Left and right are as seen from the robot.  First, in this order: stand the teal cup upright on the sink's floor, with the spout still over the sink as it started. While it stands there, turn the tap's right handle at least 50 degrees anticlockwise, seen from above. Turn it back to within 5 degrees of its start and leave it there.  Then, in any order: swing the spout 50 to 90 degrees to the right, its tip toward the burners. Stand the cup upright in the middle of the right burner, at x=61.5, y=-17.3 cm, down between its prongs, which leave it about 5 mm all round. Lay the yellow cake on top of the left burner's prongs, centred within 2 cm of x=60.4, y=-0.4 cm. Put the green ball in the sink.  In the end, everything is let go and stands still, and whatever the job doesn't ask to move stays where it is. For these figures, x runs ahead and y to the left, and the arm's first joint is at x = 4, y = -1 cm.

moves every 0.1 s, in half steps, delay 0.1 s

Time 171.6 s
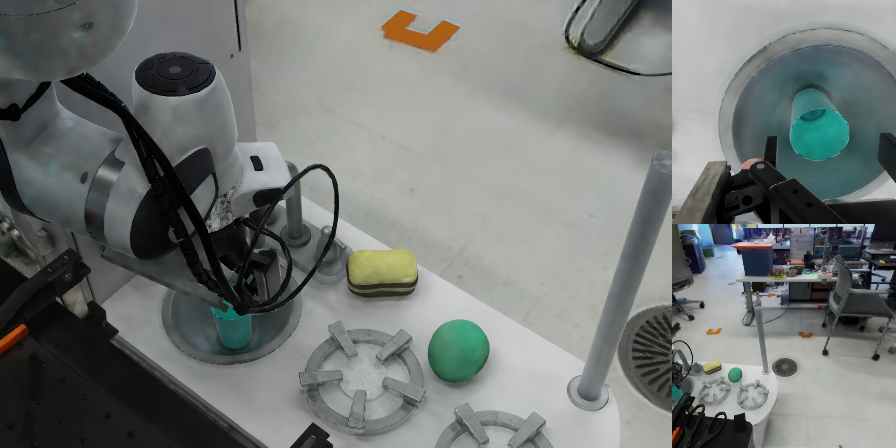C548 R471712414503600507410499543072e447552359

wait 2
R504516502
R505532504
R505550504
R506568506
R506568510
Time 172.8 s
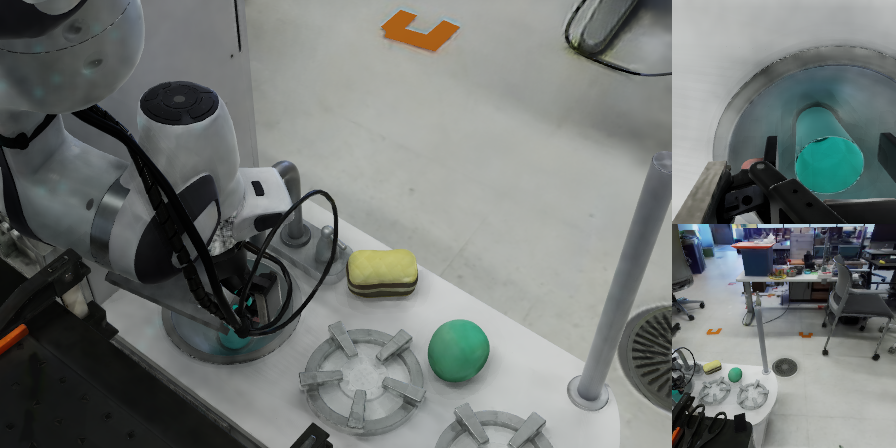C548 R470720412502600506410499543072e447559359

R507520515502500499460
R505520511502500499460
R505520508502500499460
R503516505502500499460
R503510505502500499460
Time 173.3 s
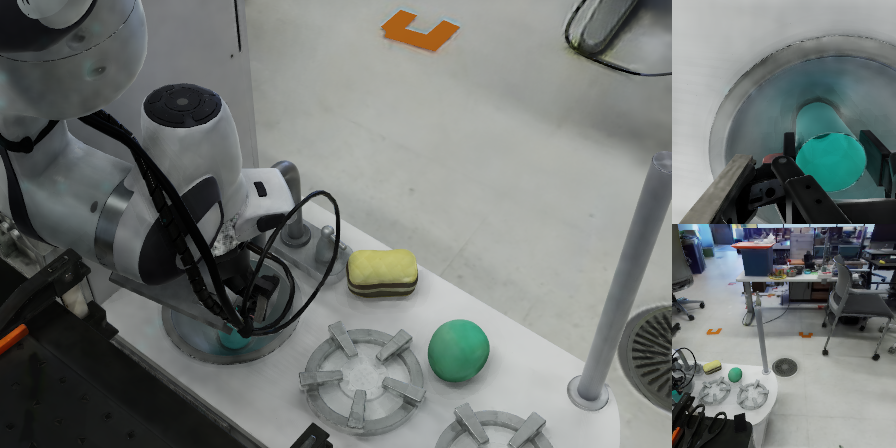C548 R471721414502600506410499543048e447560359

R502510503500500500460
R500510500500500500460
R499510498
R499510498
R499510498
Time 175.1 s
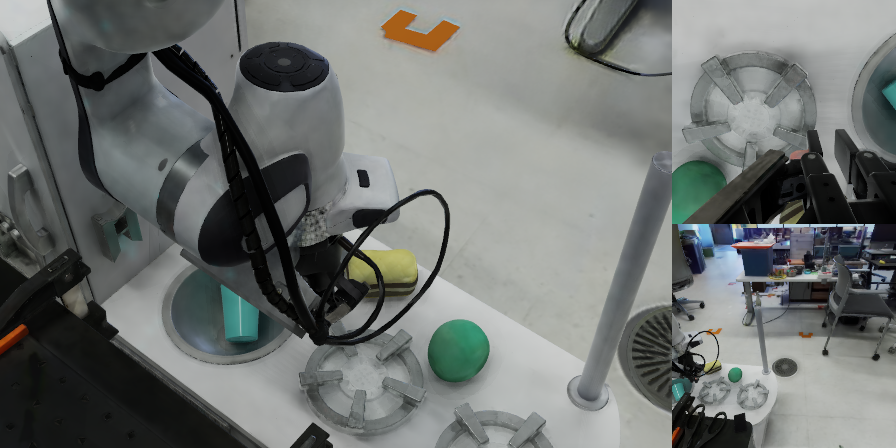C548 R499698395504600505423500563011e461537350

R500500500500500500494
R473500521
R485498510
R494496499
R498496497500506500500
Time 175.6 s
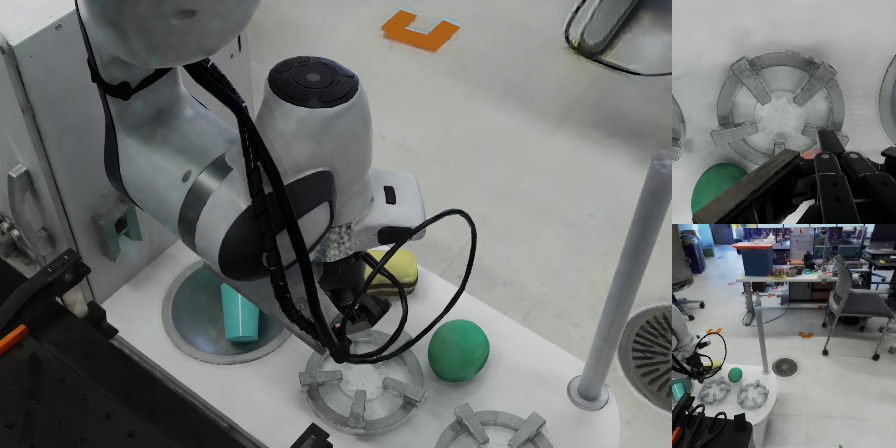C548 R502698393504600505423500564000e464537348

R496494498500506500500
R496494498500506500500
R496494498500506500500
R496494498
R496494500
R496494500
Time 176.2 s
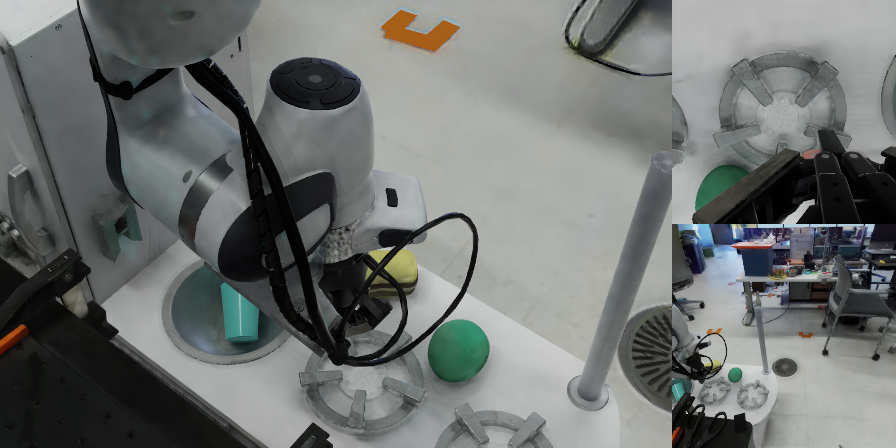C548 R503698393504600505425500566000e464537348

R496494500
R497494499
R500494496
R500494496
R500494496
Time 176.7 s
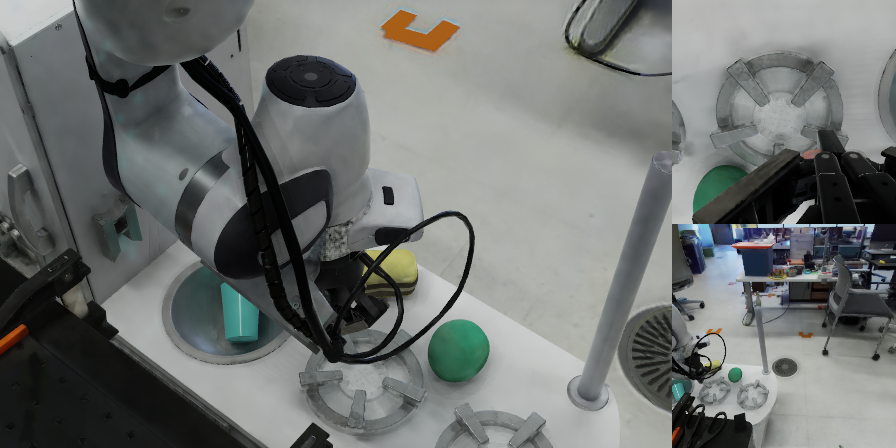C548 R502698393504600505425500566000e463537348

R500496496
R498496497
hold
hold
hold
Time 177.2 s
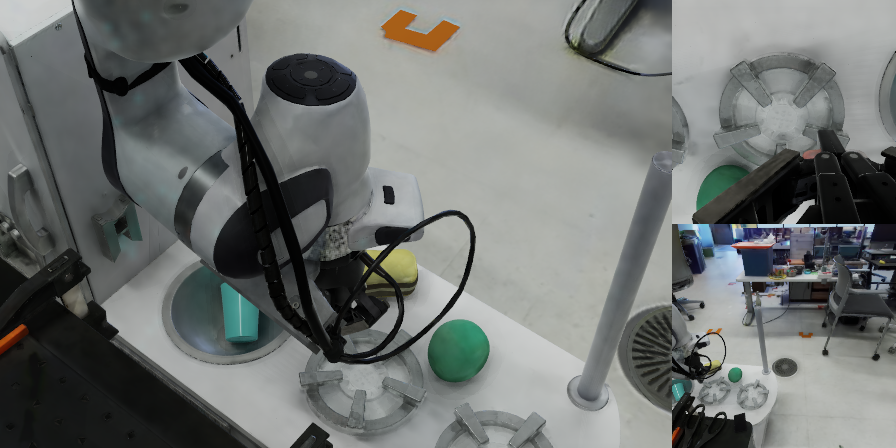C548 R502697392504600505425500566000e463536348

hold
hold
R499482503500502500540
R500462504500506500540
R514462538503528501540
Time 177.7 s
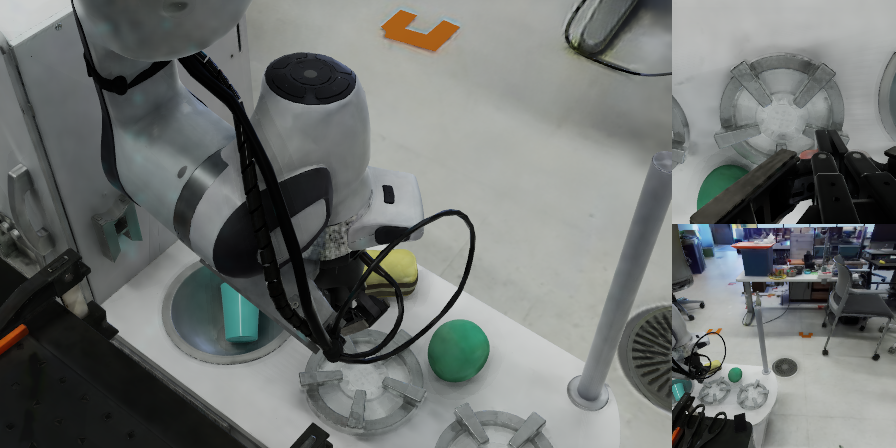C548 R502697393504600505425500566008e462536348

R529468569504550502540
R542484597503564505540
R552502616505572504540
R557516625504574502537
R560534625504576502528
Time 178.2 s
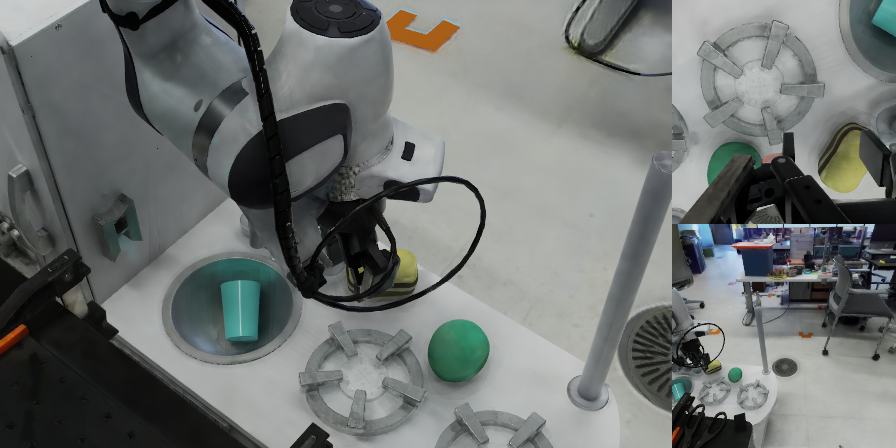C548 R507689405504600506452497588054e458535351

R556556611503566501519
R552574597504558500509
R538578564502538499500
R524576535502520499500
R516560518500508500500
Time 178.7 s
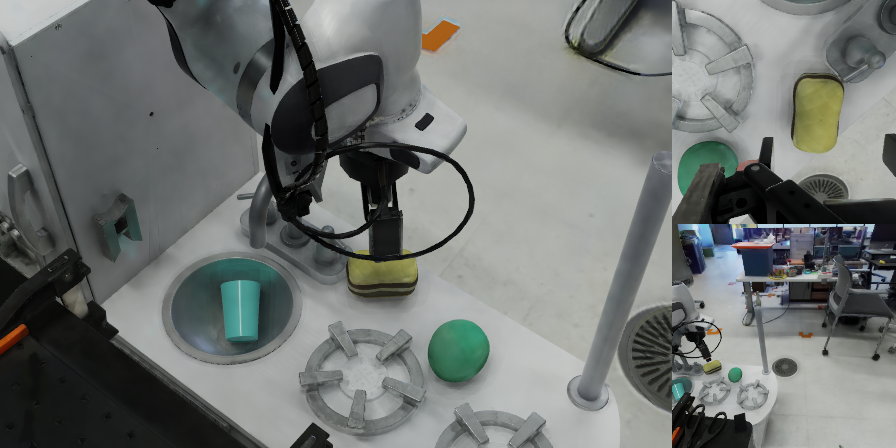C548 R514693421505600506488495599078e454547356

R512542511
R510528512
R509520511
R508518509
R506520506
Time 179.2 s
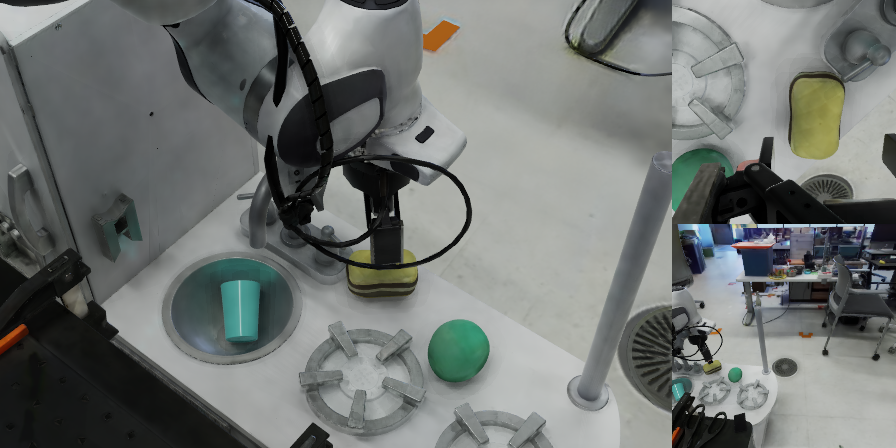C548 R515697422506600506490495599077e454553356

R506520506
R505516504
R505508504
R502502503
R501496502
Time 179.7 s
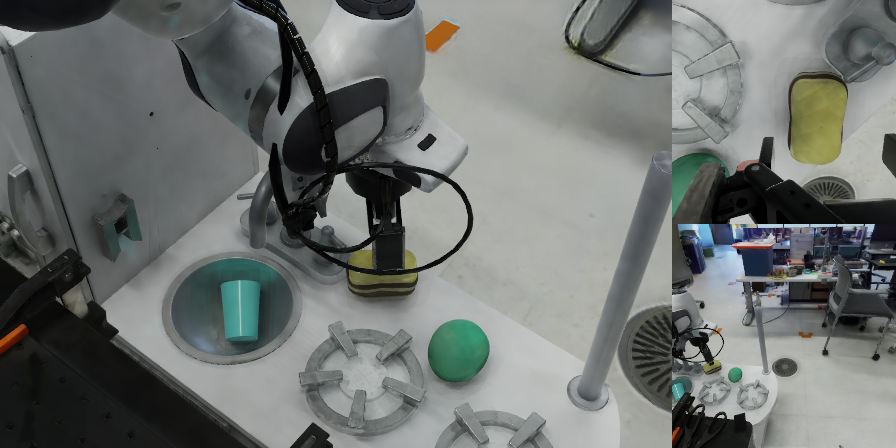C548 R516700423505600506490495599077e454557356

R498494501
R497496499
R496496498
R496496498
R496496498
R496496498
R496496498
R498496497
R498496497
R496496498
R498496497
R498496497
R498498497
R498498497
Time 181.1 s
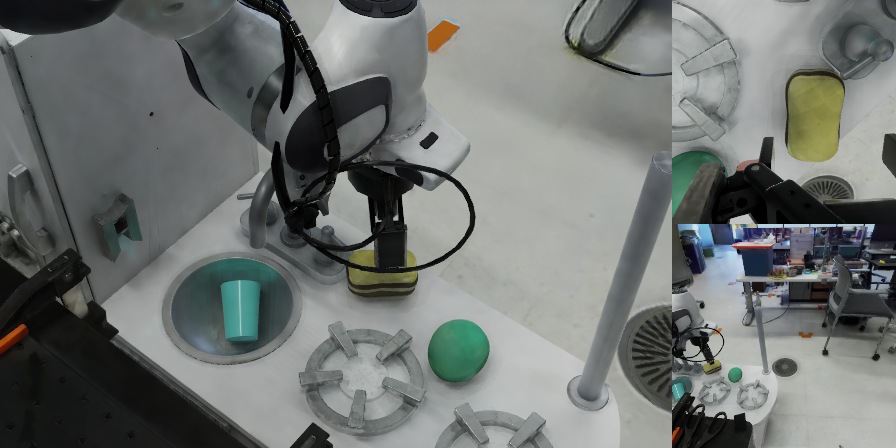C548 R516699423505600506490495599077e455557356

hold
hold
hold
hold
hold
